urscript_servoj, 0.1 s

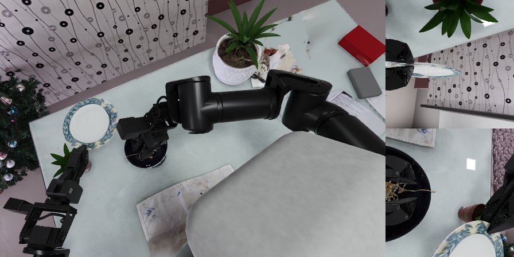R joints -61 -12 77 -98 -31 54 35, 357 194 133, -9 61 -79, 99 14 0, 24. L joints 39 37 28 -114 132 30 9, 408 334 194, 87 -40 -30, 27 -12 95, 3. Camera 152 62 858, 29 -10 -95, -34 -94 0
servoj([-1.0600, -0.2161, 1.3445, -1.7041, -0.5400, 0.9497, 0.6108]) # right
rq_move(190) # right
servoj([0.6834, 0.6455, 0.4893, -1.9977, 2.3084, 0.5191, 0.1517]) # left
rq_move(247) # left

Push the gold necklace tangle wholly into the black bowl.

servoj([-1.0752, -0.2019, 1.3729, -1.6749, -0.5692, 0.9265, 0.5849]) # right
rq_move(255) # right
rq_move(255) # left
